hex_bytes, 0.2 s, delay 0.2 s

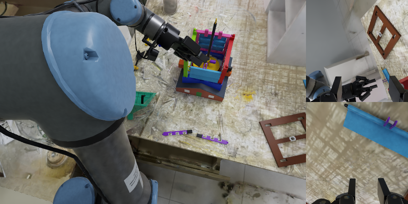R 579 784 386, -45 88 14, 35 32 -88, 26. L 92 578 392, 78 40 -48, -21 89 39, 55. Camera 885, -12 91 40, 99 13 0

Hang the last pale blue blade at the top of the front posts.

88882D7E57CA7AB8BAB4181B7DB7F18A982282B5EC
